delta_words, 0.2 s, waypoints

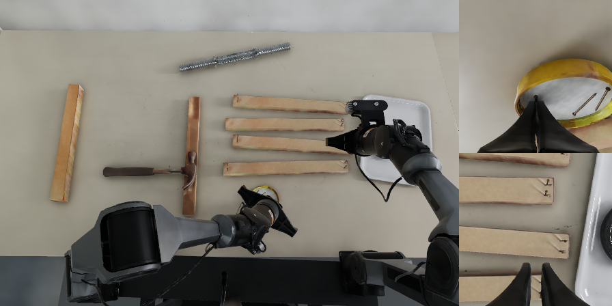R 305 742 301, 1 93 36, 100 -1 0, 9. L 111 827 161, 31 87 38, -76 -1 64, 0. Camera 851, 0 94 34, 100 0 0

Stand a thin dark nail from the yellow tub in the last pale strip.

R right 0 tipaway 0 close 1 L left 3 up 17 tipaway 0 close 1
